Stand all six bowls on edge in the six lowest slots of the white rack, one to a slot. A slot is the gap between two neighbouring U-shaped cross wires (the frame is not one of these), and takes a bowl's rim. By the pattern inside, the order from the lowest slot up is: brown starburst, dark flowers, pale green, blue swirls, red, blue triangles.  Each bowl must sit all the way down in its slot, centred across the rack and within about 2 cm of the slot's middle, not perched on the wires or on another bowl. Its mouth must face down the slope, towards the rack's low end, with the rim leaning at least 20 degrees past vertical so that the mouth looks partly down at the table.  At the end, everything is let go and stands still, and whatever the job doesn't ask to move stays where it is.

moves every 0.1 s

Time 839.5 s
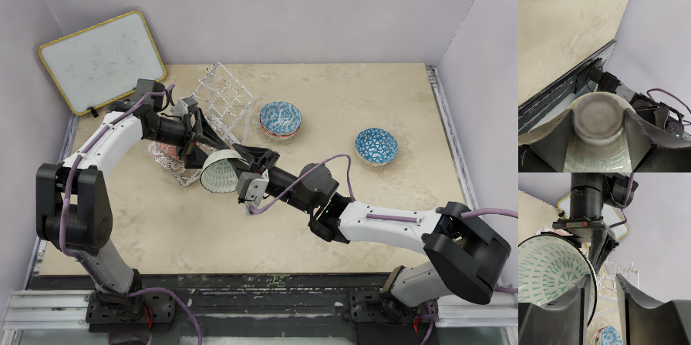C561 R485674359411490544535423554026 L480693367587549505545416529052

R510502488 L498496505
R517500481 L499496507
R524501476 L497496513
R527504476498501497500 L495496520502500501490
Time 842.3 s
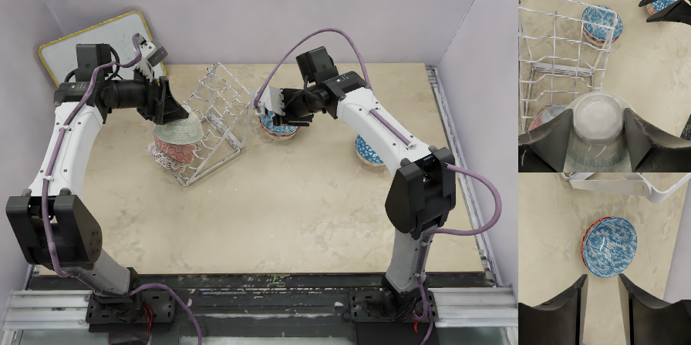C561 R516697399445578531489457590031 L457675389576546546561473425052

R519535498486497487500 L484503523522500513490
R517530503488497488500 L483505522521500513490
R515528501490498490500 L485502520518499511490
R513529495491498492500 L487505519515498509490
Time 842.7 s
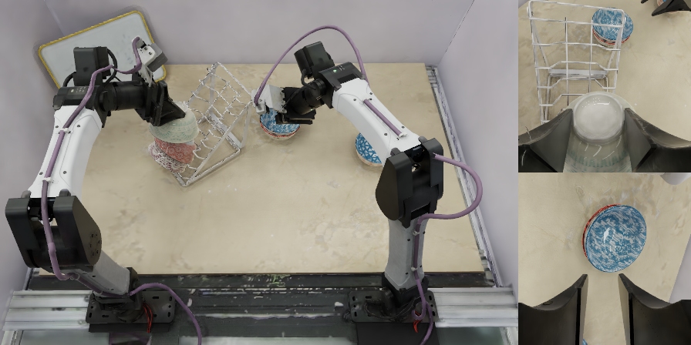C561 R519701402451583526485463592031 L455676391575544549559485421052

R509527491492498494500 L489509517512497508490
R507525492493498495500 L490512516510497507490
R507527492493498496500 L491511516510497507490
R507529492493498496500 L491510516510496506490
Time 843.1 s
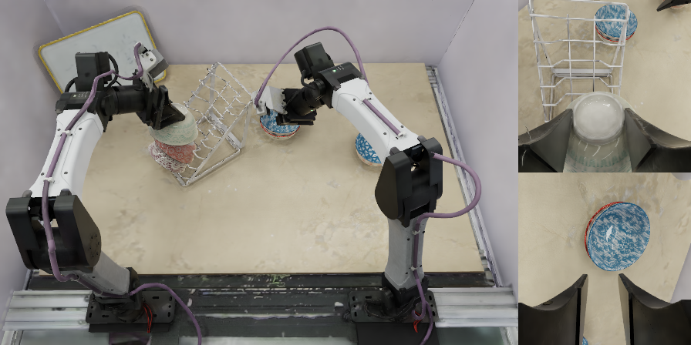C561 R520702402452584525485464592031 L454680391575544549559489420052

R507532493493498495500 L491509516510496506490
R506533493493498496500 L491509515510496506490
R506531493493498496500 L491505516509496506490
R506530493493499496500 L491502515509496506490
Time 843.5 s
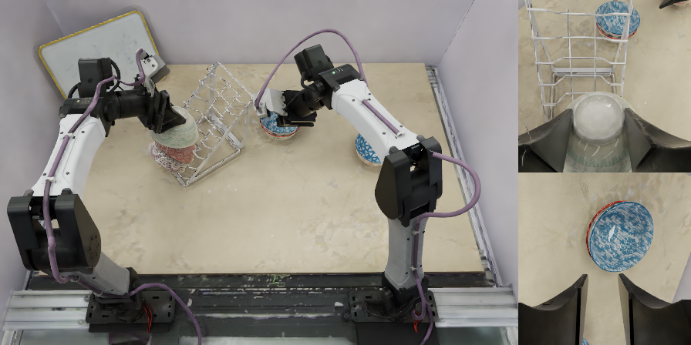C561 R520703402452584525484464592031 L454682391575543549559490420052

R505528493493499496500 L491500515509496506490
R505527493493499496500 L491500515508496506490
R506527492493499496500 L491501514507496506490
R506527492493498496500 L491500513507496506490
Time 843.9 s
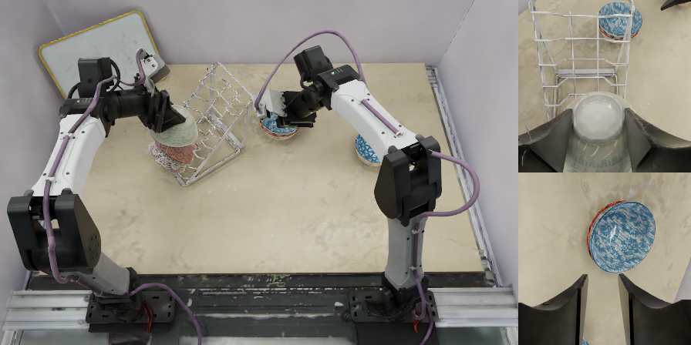C561 R520705402453585523484465592031 L454682392575543551559493420052

R505523493494499496500 L491501512506496505490
R504515495496499498500 L493501510505497504490
R503505496 L496501506503498502490
R502500497 L498500503
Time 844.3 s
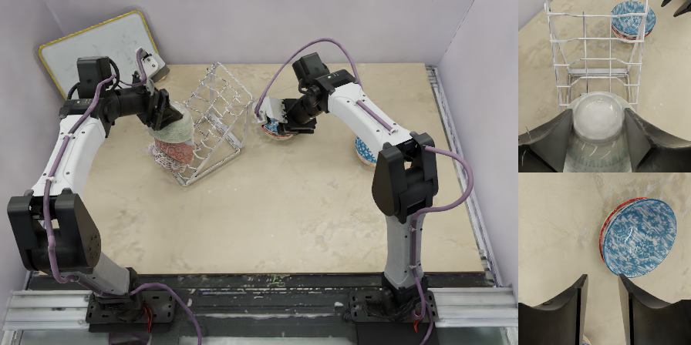C561 R522711401455587519482470594031 L452682395571543555561499421052

R500497498
R500496498
R499496498
R499496498
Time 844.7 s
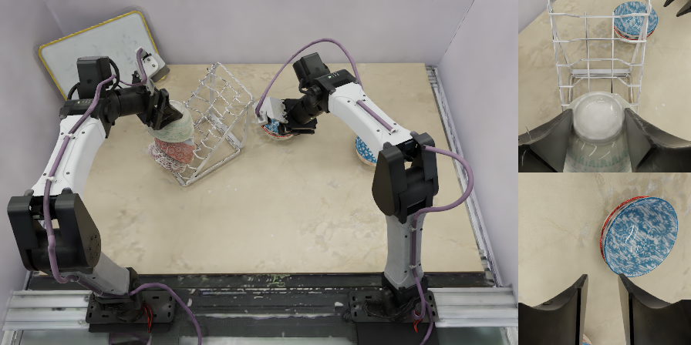C561 R522711401455587519482470594031 L452682395571543555562500421052

R499496499
R499496499
R499496500
R499496500
R498496500
R499496500
R497505504 L500504502502499501490
R496513509502500502500 L499508504505498503490
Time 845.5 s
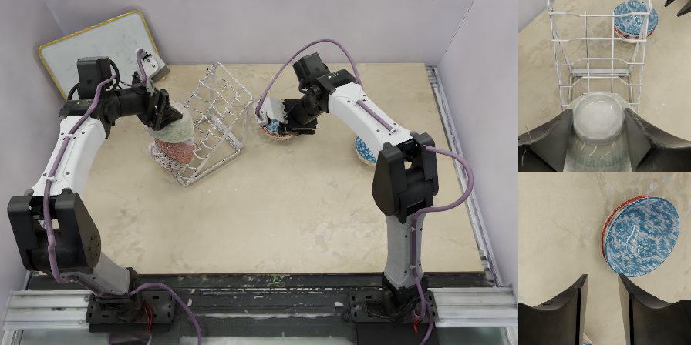C561 R522711401455587519482471594031 L452683395571543555562499421052

R493523512 L501514504505499503490
R490533514 L503515505504499503490
R489535515 L503515506503499502490
R488538514 L504515506502499502490
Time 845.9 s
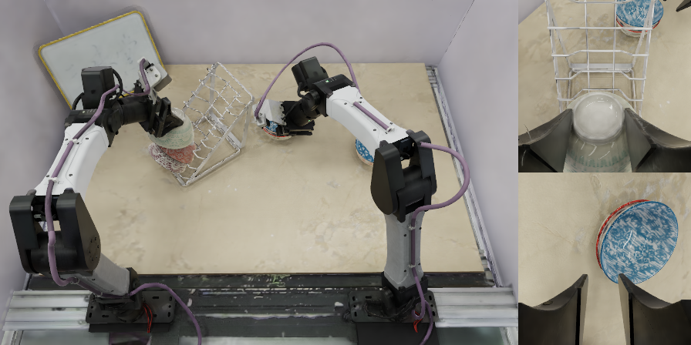C561 R521716403454586521482468593031 L451689395570544557563501422052

R490532510 L505518504500499503490
R493524507 L505520503498499503490
R495516505 L505520503497499504490
R496513504 L505520503496499505490
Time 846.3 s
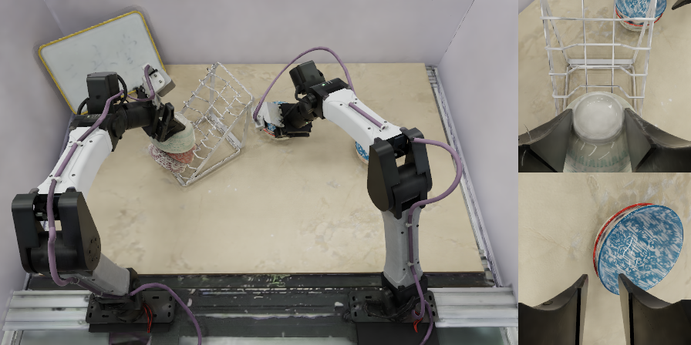C561 R520720405454586521483467593031 L452693394569546557563501423052

R496514503 L505519504495499505490
R497514502 L505520504494500506490
R497514501 L504519504493500506490
R498510500 L504516504493500506490
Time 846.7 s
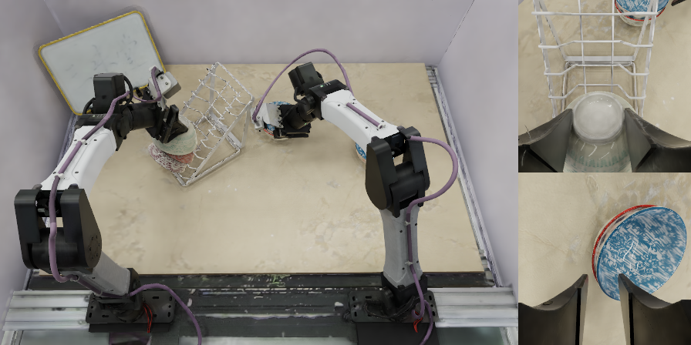C561 R519722406454586521482468593031 L453696395568549555563502422052

R498505499499500500469 L502513504493499507490
R498500499500500500469 L502512504492498507490
R498499499500500500479 L502512504492498507490
L502512504492498508490
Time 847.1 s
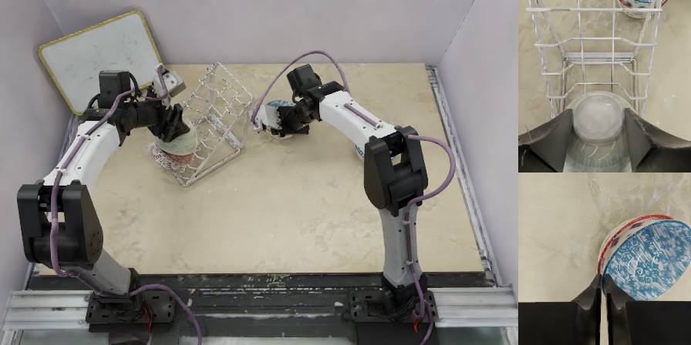C561 R518723405453586520482469593002 L454697395565553554563501422052

R502499500 L502513504492499508490
R502499501 L503513504492499508490
R502499501 L503513504492499508490
R502499501 L503512504492499508490
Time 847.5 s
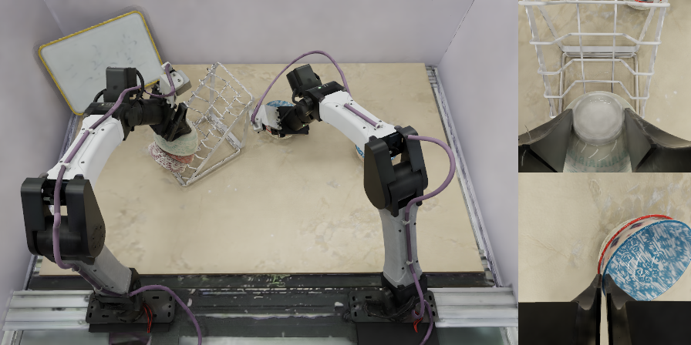C561 R518723405453586520482469593002 L454699396562559551563501423052

R502499501 L503511504492499508490
R502499501 L504511504492499508490
R502491501 L504512503492499509490
R502482500 L504513503492500509490
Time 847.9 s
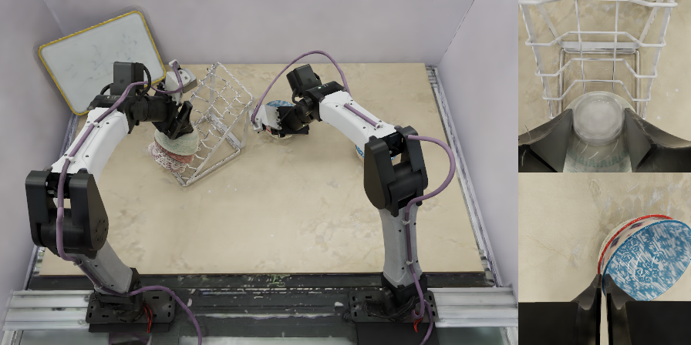C561 R518723405454586520482469593002 L456700397559564549564501423052

R501474500 L504512503492500509490
R500466501 L503513503492500509490
R499469504 L502512502493499508490
R499468506503500501499 L501512501493499508490
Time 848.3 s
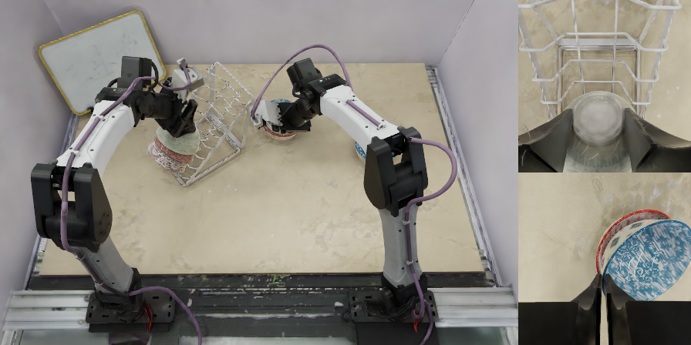C561 R519719404455588517482472594002 L457701398556569546563501422052

R498469506504500502499 L501512501493499507490
R498468506504500502499 L501512501493499507490
R496472507505499502499 L500512501493499506490
R496476507505499502499 L501513501493499507490
